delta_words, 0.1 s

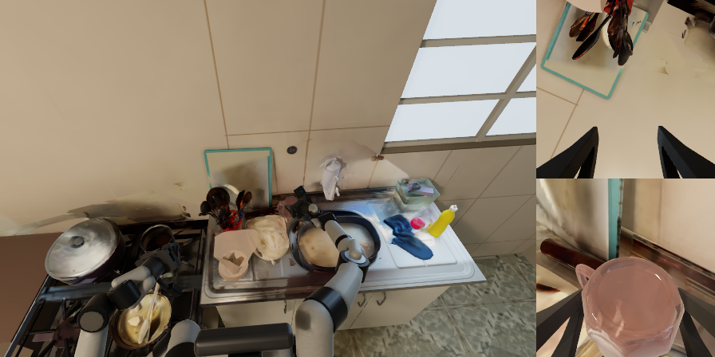R 94 973 797, -62 43 66, 73 2 68, 69. L -315 709 407, 8 50 86, -90 41 -15, 47. Camera 1221, -1 71 71, 100 2 0

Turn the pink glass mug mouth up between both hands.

R up 38 near 11 cw 6 close 41 L right 13 away 8 tipaway 4 cw 5 tipleft 1 open 1
